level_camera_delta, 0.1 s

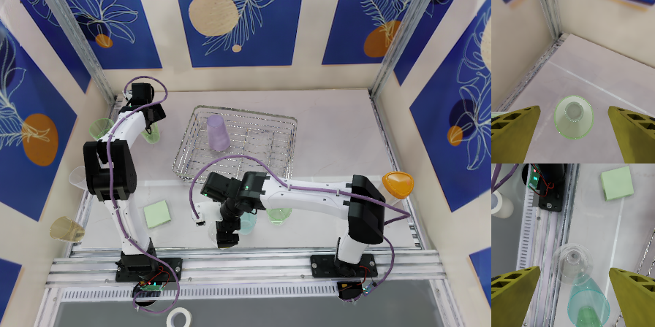R -90 814 285, -41 91 -7, -16 1 99, 93. L -395 823 711, -36 72 59, 86 1 51, 92. Camera 950, -1 85 52, 100 1 0

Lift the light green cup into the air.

R498507499501500500500 L502511499500500500501
